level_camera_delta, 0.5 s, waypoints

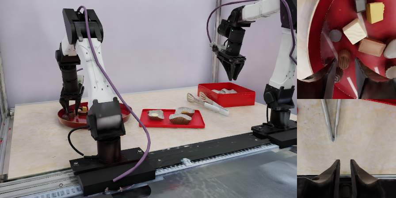R 353 206 1147, -11 97 24, 91 0 40, 17. L -315 339 1082, -5 93 38, 100 4 5, 31. Camera 367, 0 26 97, 100 0 0

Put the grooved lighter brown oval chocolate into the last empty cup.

R500500500501500500499 L498505498498500501501
